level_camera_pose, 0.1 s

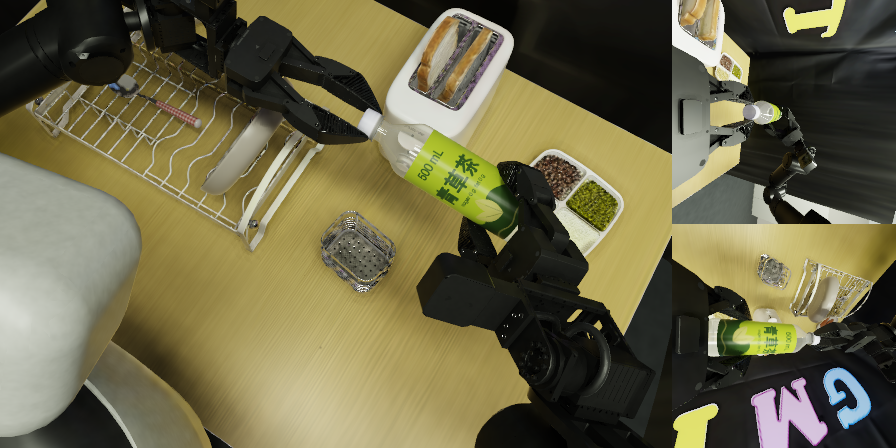R 167 617 256, -11 54 83, 41 -74 54, 61. L 33 594 328, 87 12 -48, -48 -7 -87, 30. Camera 945, 0 94 33, 100 0 0
R542654314489554583541426554061 L508649332587512452452493413030

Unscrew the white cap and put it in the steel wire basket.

R541654314489554584541426553021 L507647332586512451457468416000
